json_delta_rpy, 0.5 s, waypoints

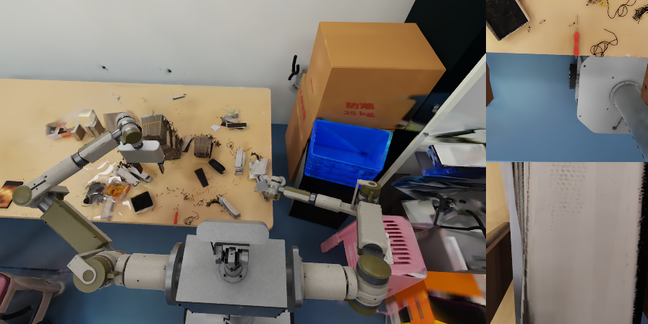R 563 -115 21, 36 12 -92, 33 -94 1, 57. L 420 381 388, 0 -1 -100, 4 -100 1, 84. Camera -155 -31 1320, 56 3 -83, 5 -100 0

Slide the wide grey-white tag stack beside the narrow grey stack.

{"right": {"position": {"x": -63.8, "y": 54.9, "z": 1.4}, "rotation": {"roll": -0.4, "pitch": -0.1, "yaw": 28.4}, "grip": 0.64}, "left": {"position": {"x": -0.7, "y": -2.1, "z": -1.2}, "rotation": {"roll": 0.1, "pitch": 0.0, "yaw": -0.1}}}
